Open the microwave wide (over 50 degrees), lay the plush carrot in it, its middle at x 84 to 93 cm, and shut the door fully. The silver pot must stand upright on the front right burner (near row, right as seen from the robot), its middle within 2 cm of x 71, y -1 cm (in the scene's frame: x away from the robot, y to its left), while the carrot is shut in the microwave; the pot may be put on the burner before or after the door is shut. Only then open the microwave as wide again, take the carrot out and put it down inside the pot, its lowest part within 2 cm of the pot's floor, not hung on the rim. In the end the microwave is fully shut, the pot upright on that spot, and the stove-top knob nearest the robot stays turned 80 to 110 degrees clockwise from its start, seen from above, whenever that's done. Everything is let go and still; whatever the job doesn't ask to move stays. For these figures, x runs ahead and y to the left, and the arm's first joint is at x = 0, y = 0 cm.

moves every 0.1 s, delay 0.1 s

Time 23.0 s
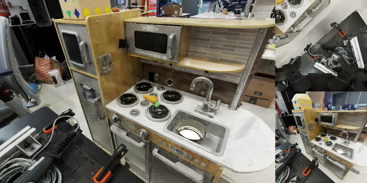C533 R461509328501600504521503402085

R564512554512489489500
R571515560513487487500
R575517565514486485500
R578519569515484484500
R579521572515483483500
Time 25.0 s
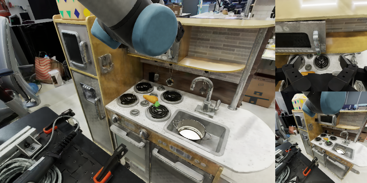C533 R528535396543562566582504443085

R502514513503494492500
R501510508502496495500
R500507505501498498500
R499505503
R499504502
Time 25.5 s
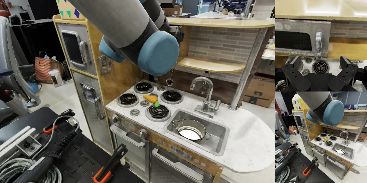C533 R529538399543557570585500447085

R499503501
R499502501
hold
hold
hold
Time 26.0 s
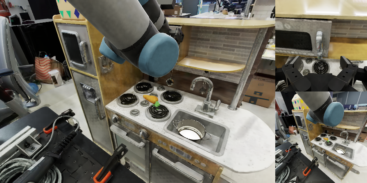C533 R528539399543557570585500447085

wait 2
R502503504500500500460
R505507508500500500460
R507509512500500500460
R508512515
R509513516500500500460
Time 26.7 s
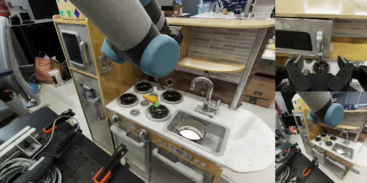C533 R529540401543557570585501447061

R509513516500500499467
R510513517500500499481
R510513517500500499483
R510513517500500500491
R510513517
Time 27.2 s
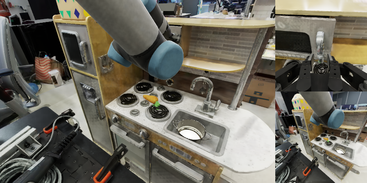C533 R532544407543557570585500448028

R510513517
R510513517
R507510513
R505507508
R503504504500501500494
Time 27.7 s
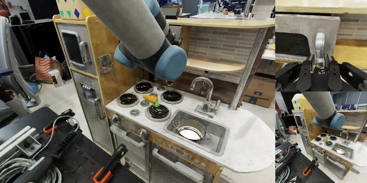C533 R535548411543557570585500448028

R502502502500501500494
R501501500500501500491
R500501500500500500491
R500500499500500499491
R500500499500500499493
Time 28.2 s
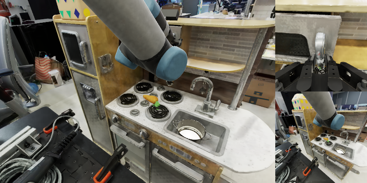C533 R535548412543557570585501447020

R499500498500501500480
R498500498500501500481
R494501494500502500482
R491501491500504500482
R487501487500505500482
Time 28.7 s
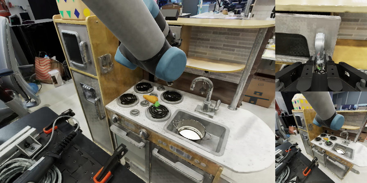C533 R535548411544557569584500446018

R484501485500507501490
R482501483500507501490
R483501485499507501490
R482501485499507501490
R482501485499507501490
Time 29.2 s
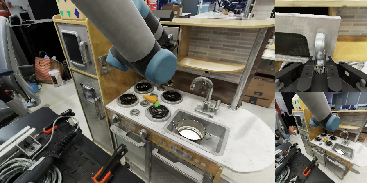C533 R531548407549557566580500440018

R480501484500507501490
R482501486500507501490
R481501486500507501490
R480501486500507501490
R479501486500507500490
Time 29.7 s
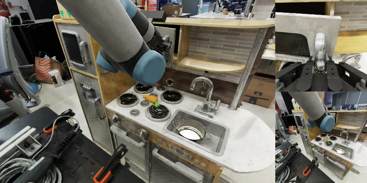C533 R526548403554557562575500434018

R481501487500506500490
R480501488500507500490
R479501488500507501490
R478501487500507501490
R480501489500506501490
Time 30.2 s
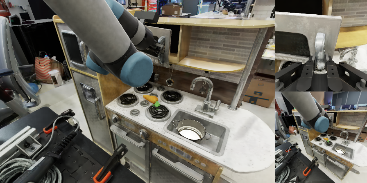C533 R521548399559557558570500429018

R479501489500507501490
R478501489500507501490
R477501489499507501490
R479501490499506501490
R478501491499506501490
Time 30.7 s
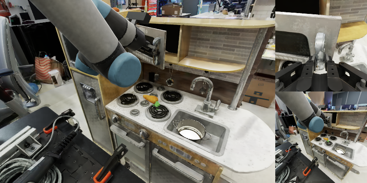C533 R515548396563557553565500424018

R477501491500507501490
R476501491500507501490
R478501492500506501490
R477501492500506501490
R476501492500507500490
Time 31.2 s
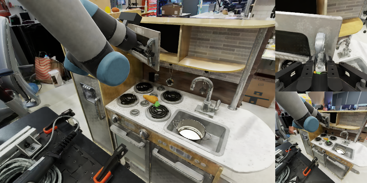C533 R509548394566557548559500419018

R475501492500507500490
R477501493500506500490
R477501494500506501490
R476501494500507501490
R475501494500507501490
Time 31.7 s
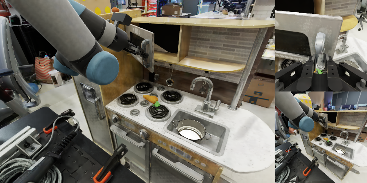C533 R503548391570557543553500415019

R477501495500506501490
R476501496500506501490
R475501496500506501490
R474501496500507501490
R476501497500506501490
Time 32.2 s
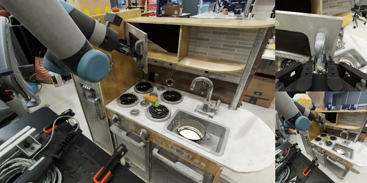C533 R497548390573557537545500411019

R476501497500506501490
R475501498500506501490
R474501498500507501490
R476501499500506501490
R475501499500506501490
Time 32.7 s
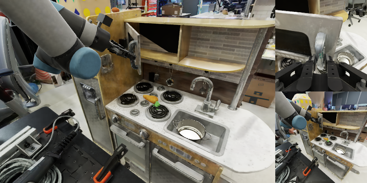C533 R491548389576557532539500408019

R475501500500506501490
R473501500500506501490
R476501500500506500490
R475501501500506500490
R475501501500506501490
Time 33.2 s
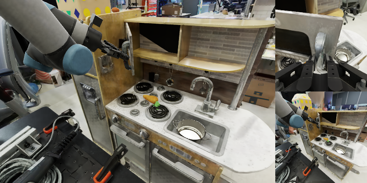C533 R484548389578557527532500405019

R474501502500506501490
R477501502499506501490
R476501503499506501490
R476501503500506501490
R475501504500507501490
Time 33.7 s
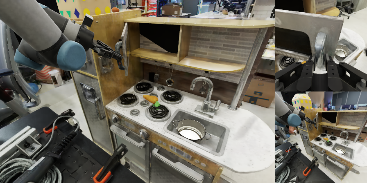C533 R478548389580557521525500403019

R477501504500506501490
R479501504500505501490
R481501504500504501490
R484501504500503501490
R487501503
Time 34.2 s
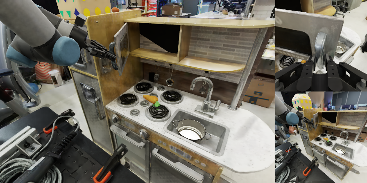C533 R472548390581557516519500402019

R490500503500502501521
R492500502500501501521
R481490499500500501521
R470481496500499501521
R478468481500493501518
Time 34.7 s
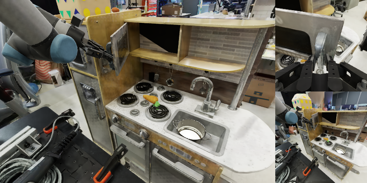C533 R469547390581557514517500402036

R490458465500487502500
R507452452499481502500
R520449443499476503500
R529451445498473503524
R534454450498471503524
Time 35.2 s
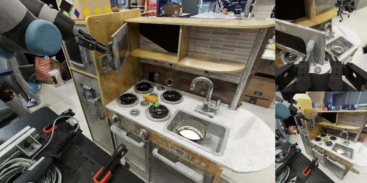C533 R469535379575560527534500406040

R536459462497470504524
R537464471497469504524
R538468478496469505514
R538470483496469505500
R538472485496469505500
